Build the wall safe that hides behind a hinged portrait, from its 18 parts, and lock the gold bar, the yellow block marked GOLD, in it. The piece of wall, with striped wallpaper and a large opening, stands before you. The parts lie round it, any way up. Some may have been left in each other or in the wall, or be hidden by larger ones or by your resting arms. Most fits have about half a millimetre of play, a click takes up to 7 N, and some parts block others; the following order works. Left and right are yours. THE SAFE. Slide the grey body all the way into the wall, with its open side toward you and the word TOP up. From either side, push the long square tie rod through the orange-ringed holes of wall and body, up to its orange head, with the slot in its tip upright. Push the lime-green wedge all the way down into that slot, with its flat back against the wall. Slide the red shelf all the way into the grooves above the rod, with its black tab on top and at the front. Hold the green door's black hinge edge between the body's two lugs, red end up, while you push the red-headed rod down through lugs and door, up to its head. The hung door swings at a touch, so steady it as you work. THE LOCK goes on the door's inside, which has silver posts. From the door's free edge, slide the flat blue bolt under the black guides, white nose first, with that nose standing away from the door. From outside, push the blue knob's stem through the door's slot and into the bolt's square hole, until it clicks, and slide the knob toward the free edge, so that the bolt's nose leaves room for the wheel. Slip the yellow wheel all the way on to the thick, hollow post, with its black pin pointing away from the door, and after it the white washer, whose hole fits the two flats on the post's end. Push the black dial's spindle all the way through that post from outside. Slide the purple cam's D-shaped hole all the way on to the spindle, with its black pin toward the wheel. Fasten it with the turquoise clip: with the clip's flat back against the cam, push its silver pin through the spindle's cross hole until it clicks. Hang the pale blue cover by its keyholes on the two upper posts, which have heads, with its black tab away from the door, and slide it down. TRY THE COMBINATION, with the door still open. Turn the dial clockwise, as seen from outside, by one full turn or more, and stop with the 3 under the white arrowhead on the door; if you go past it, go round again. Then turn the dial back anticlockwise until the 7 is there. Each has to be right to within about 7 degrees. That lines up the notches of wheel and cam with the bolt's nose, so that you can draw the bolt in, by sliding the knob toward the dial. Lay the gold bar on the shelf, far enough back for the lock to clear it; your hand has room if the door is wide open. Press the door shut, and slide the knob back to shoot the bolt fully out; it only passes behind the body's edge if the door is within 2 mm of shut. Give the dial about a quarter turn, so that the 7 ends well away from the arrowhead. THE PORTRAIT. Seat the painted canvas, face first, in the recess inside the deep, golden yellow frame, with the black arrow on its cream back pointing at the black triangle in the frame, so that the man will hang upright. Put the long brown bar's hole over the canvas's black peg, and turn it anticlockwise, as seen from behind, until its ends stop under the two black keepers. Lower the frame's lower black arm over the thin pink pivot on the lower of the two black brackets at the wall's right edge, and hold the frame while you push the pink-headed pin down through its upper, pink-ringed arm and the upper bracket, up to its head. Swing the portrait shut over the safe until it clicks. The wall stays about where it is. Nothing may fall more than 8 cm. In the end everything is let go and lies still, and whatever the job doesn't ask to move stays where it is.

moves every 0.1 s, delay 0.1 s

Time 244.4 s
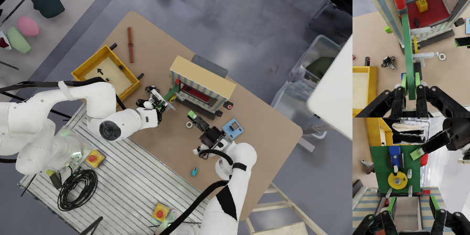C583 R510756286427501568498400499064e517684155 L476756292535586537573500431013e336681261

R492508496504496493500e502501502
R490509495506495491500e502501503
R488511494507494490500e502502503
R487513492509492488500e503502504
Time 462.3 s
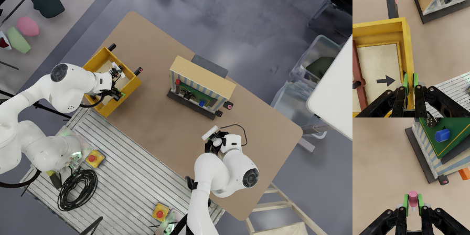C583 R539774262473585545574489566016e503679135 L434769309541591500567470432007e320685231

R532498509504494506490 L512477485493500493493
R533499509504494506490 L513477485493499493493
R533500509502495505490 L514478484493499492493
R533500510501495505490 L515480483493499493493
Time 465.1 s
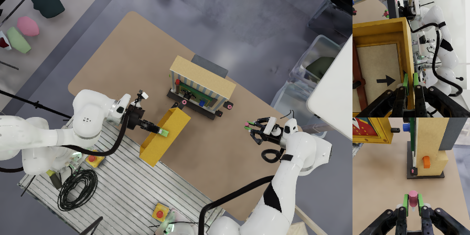C583 R581776275430561537547500588016e549702166 L490727259591521464516402484007e326682250

L528497487494498493493
L529494487492498492493
L527495487493499492493
L529499488495500495493
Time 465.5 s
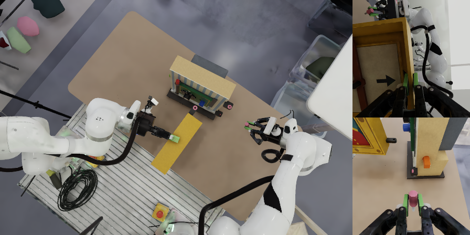C583 R581776275430561537547500588016e549702166 L501725253593507464505400494007e336681251

L531496491495499496493
L529497491496499496493
L530500492
L531499495
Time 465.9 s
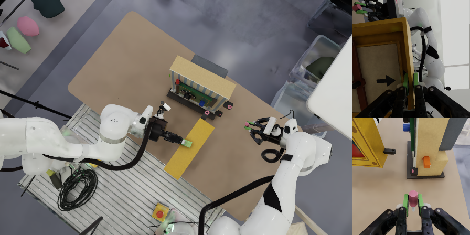C583 R581776275430561537547500588016e549702166 L512724249593500464499400499007e348681252

L530498496
L531502501
L529502505
L529501507
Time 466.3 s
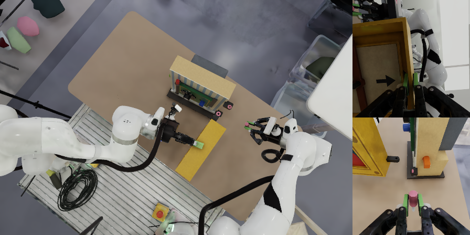C583 R581776275430561537547500588016e549702166 L524724249593499465499400499007e358682252

L523502508
L515502510
L512501510
L511501507
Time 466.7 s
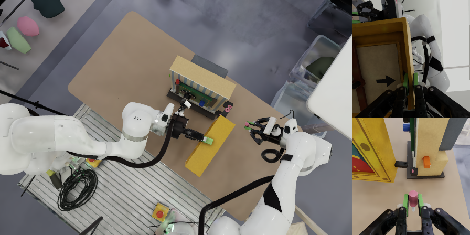C583 R581776275430561537547500588016e549702166 L532725253594499465499400499007e366685254

L509501504
L506501504
L505501505
L505501505
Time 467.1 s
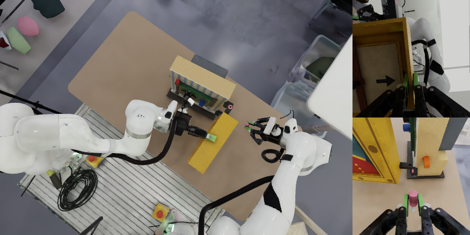C583 R581776275430561537547500588016e549702166 L535725255594499465499400499007e369686254

L506501506
L506501505
L504501502
L502501500
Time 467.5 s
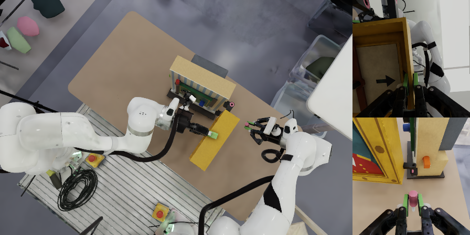C583 R581776275430561537547500588016e549702166 L537725258594499465499400499007e371686255

hold
hold
hold
hold
hold
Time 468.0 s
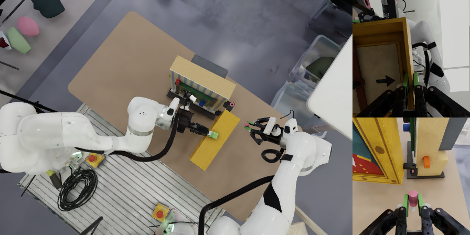C583 R581776275430561537547500588016e549702166 L537725258594499465499400499007e371687255

hold
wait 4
L500503499500500501493
L500506499501500502493
L500506500
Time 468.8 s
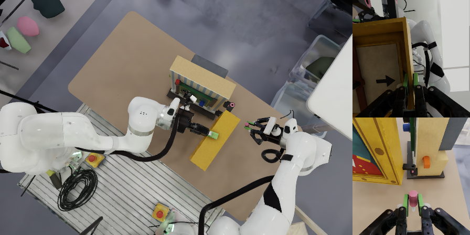C583 R581776275430561537547500588016e549702166 L537726257593500464500400499007e371687255

L499505501
L499506500501500501493
L499506500
L500503500
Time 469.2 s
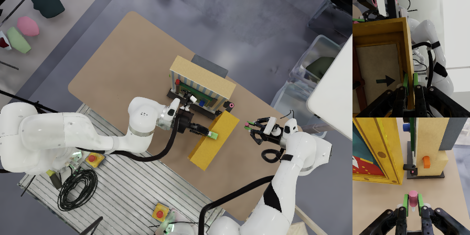C583 R581776275430561537547500588016e549702166 L537729258593502464502400498007e372687255

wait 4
L500500501
L500501501
L500503501
L500504500
L500504500
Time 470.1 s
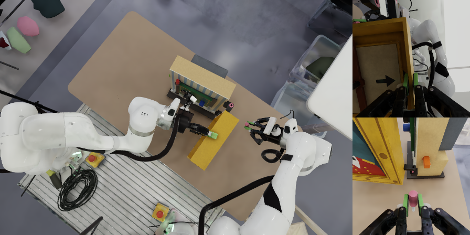C583 R581776275430561537547500588016e549702166 L537730258593503464502400498007e372687255

L499503500
L499504500
L499504500
L500503501
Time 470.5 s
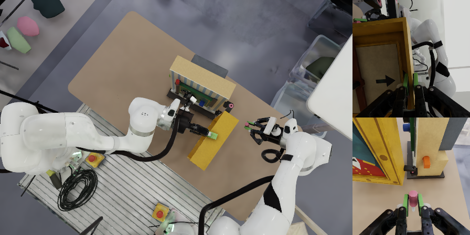C583 R581776275430561537547500588016e549702166 L537731257593502464502400498007e372687255

L500502501
hold
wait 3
L500503501
L500505501
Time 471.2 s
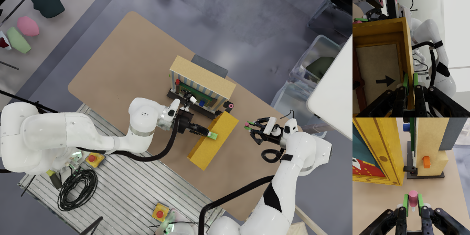C583 R581776275430561537547500588016e549702166 L537731257593502464502400498007e373687255

L500507501
L500504500499500499493
L499502499
L499502499
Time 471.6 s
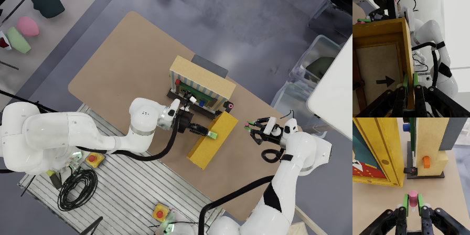C583 R581776275430561537547500588016e549702166 L537734258594502465501400498007e373688255

hold
hold
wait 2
R494481504501499504490
R487461508503497507490
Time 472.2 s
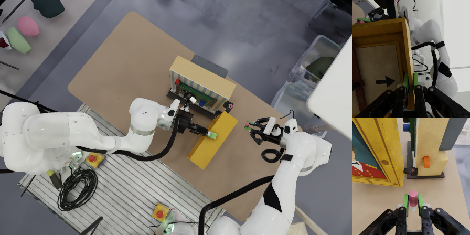C583 R580775275430561537546500589016e549702166 L537734258593501464501400499007e373688256

R485450510504497508490
R486454509503497508490
R486457508503497509490
R487455509504497508490
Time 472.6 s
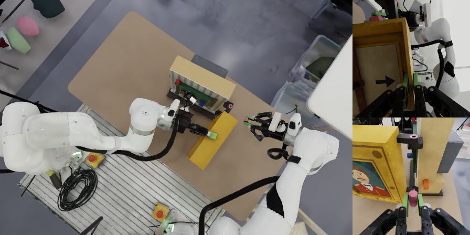C583 R574756279421550536542500591016e549703166 L537734258593501464501400499007e373688256

R487454509504497508490
R486454509503497508490
R486455510503497509490e511509501
R487456510504497509490e511511501
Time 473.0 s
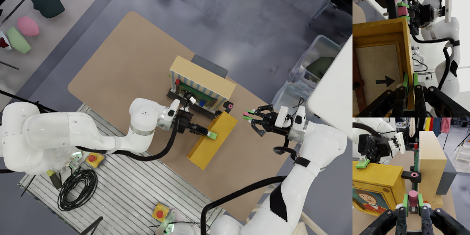C583 R568737283415538535538500593016e551705167 L537734258593501464501400499007e373688256

R488455509504497508490
R486454509503497508490
R483476509501498504490
R486499507
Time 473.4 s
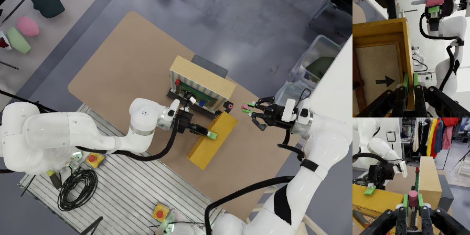C583 R562719287409526533534499594016e553708168 L537734258593501464501400499007e373688256

R488509505
R490505504
R492501502
R493502503
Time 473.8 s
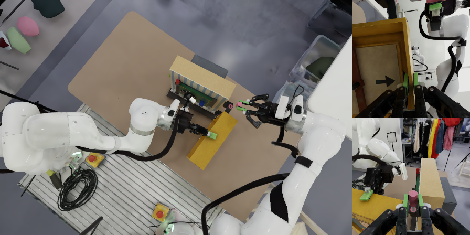C583 R557721288409526532533499594016e552707169 L537734258593501464501400499007e373688256

R493503503
R493502503
R493502502
R495502502
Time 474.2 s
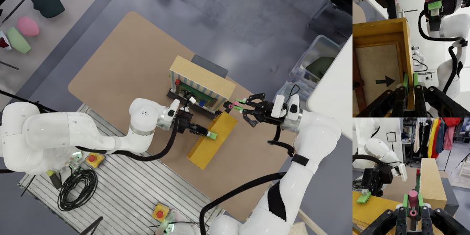C583 R554722290409526532533499594016e550705169 L537734258593501464501400499007e373688256

R497501501
hold
hold
hold
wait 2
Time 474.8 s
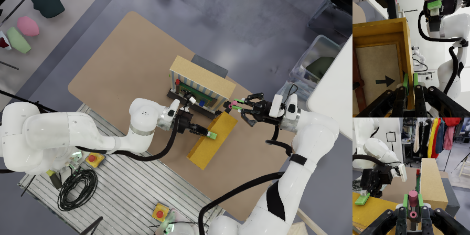C583 R553722290409526533534499594016e550705168 L537734258593501464501400499007e373688256

hold
hold
hold
R500506500
R500511500
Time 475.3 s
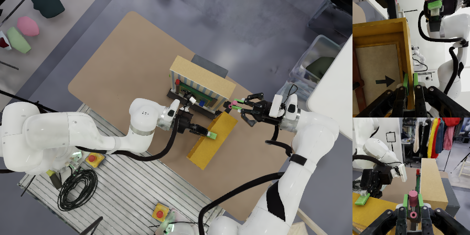C583 R553722290409526533534499594016e550704168 L537734258593501464501400499007e373688255

R500509500
R501505500
R501503500
R501506500
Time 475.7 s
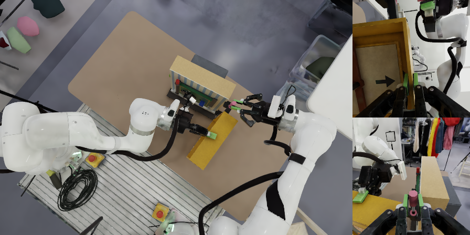C583 R553725290409526533534499594016e550704168 L537734258593501464501400499007e373688255

R500507500
R500507500
R501506500
R500507500
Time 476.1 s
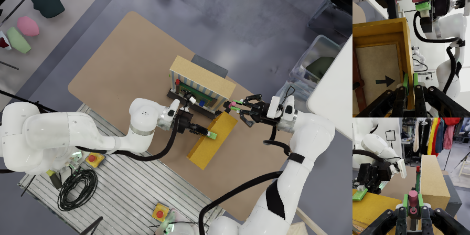C583 R553727290409526533534499594016e550704168 L537734258593501464501400499007e373688256

R500508500
R500507500
R500506500
R500504500
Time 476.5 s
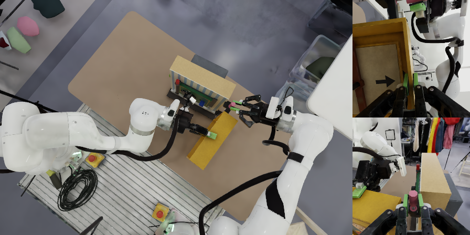C583 R553729290409526533534499594016e550704168 L537734258593501464501400499007e373688256

R500502500
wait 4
R500503500
R500505500
R501507500
R501506499
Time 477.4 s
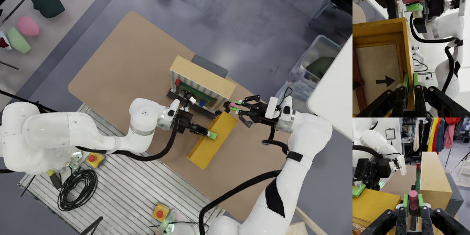C583 R553731290409526533534499594016e550705168 L537734258593501464501400499007e373688256

R501504499
R501504500
R501503500
hold
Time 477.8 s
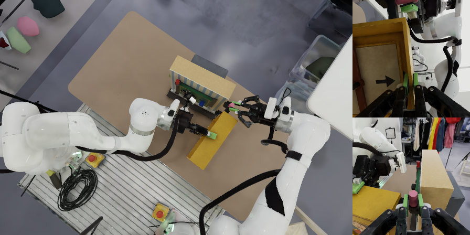C583 R553733290409526532533499594016e550705168 L537734258593501464501400499007e373688256

hold
hold
R501500499500500500514 L500500500500500500520
R501500500500500500509 L500500500500500500520
R501500500500500500509 L500500499500500500519
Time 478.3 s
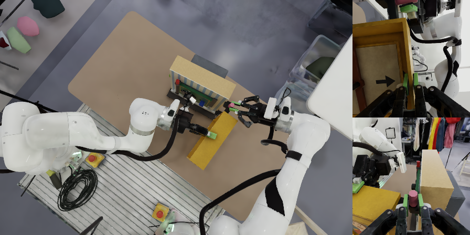C583 R553734290409526532533499594020e550705168 L537734258594502465502400499012e373688256

L500496495500501499511
R498498500 L500498496
hold
hold
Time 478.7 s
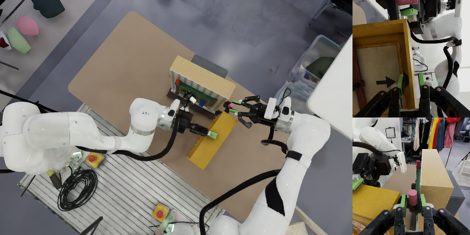C583 R553734290409526532533499594025e550705168 L537734258593502465501400499027e373687256

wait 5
R504499499 L493500503
R507498498 L486499506
R513497496 L474499510
R516497495 L468499511
R513498496 L474500509
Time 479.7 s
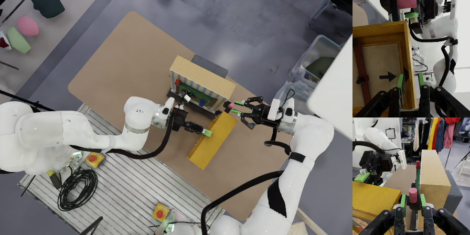C583 R557732289409526533534499594025e551706168 L530734261594502465501400499027e368685255

R513495494499502499500 L479500510
R515492492497505498500 L481501513
R515489488494509496500 L474501519
R510489487492511496500 L470499520
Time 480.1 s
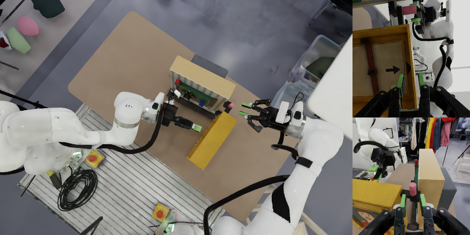C583 R563729285411528537539502592025e552705166 L520734266594502465501400498027e360683255

R504492491493510496500 L475500516
R504491489494510496475 L476500516
R506489487493511496475 L474500518
R504488486494510496478 L474500518
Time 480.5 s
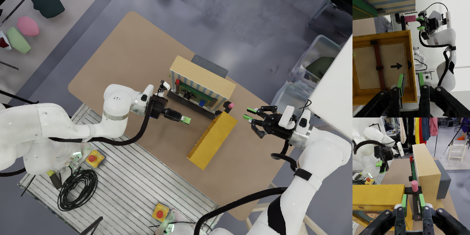C583 R566725281418537545550508586022e545696159 L511734273594501465501400498027e353682255

R500487486494509496487 L474500516
R501490485493511497500 L474501517
R502490485493510496500 L475500517
R499489483493510495500 L474500517
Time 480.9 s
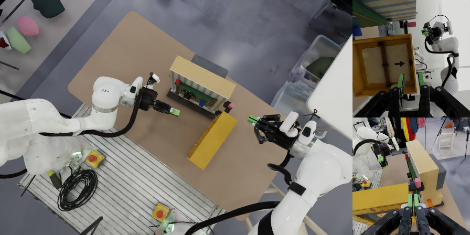C583 R567719274429547553565514575000e533687151 L499734282594501465501400498027e344681255

R498491483493510496500 L474500517
R498492482494510496500 L475500517
R496492480493510496500 L474499517
R495494480492511496500 L474501518
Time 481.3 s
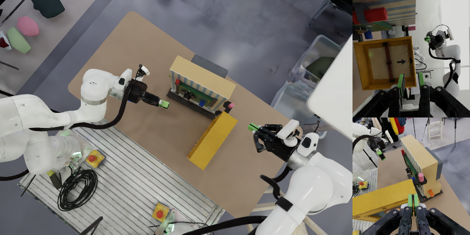C583 R566714266440556557576517563000e520682144 L488734290594501465501400498027e338681254

R495495481494510496500 L475501517
R493497479494510496500 L474500517
R492501478493510496500 L474500517
R492501479493509495500 L474500517
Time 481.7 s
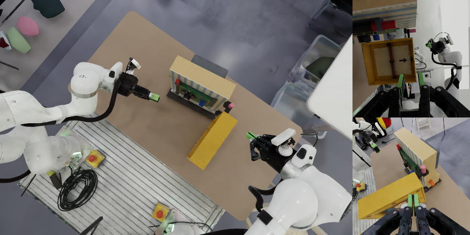C583 R563712258452565559585519549000e507679137 L478734298594501465501400498027e333681253

R489502477492511495500 L486500507
R488506473491514495500e451505489
R491505481494509496500e462505495 L502500498
R489508482494509496500 L501501501
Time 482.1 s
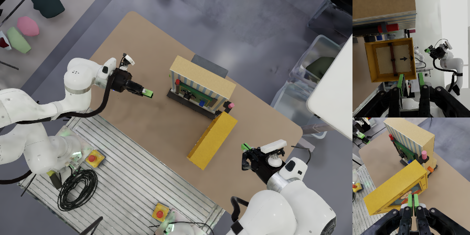C583 R558714248467575557593517532000e491680132 L473734300594501465501400498027e330681253

R488511479493511497500
R490510480494509495500
R484509482494509495500
R487516482492512496500
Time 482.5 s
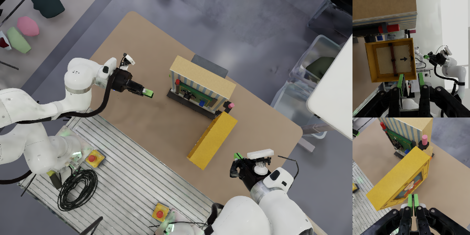C583 R553717240479582554597514517000e475684129 L473734301594501465501400498027e331681253

R490514483494509496500
R485513486494509495500
R486518484492512496500
R489516488494509496500
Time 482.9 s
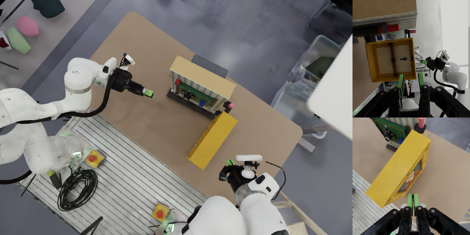C583 R548723234489587548599511503000e465689126 L473734301594501465501400499027e330681253

R486514491494509495500
R488514492493511496500
R489515493493509496500
R488510498497505497500
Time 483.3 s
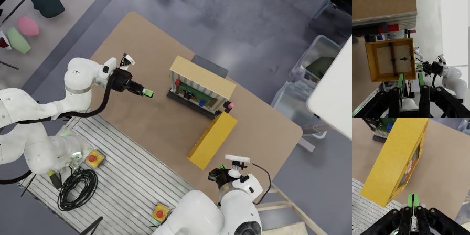C583 R542731228502593538599504485000e453697126 L473734301593501465501400499027e331681253

R492509500499502499500
R493509502499501499500
R493507503
R493505502500501499500
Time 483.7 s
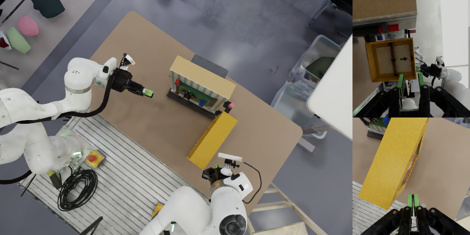C583 R538736228506594534598501481000e449702125 L473734301593501465501400499027e331681253

R495504501500502500500
R495503501
R494504502500501499500
R495504502
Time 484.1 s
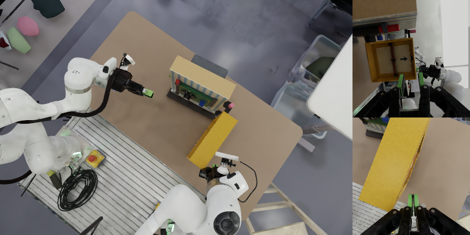C583 R536738228507594533598501478000e447703125 L473734301593501465501400499027e331681253

R496502502
R498499501
R500498501
R500498501
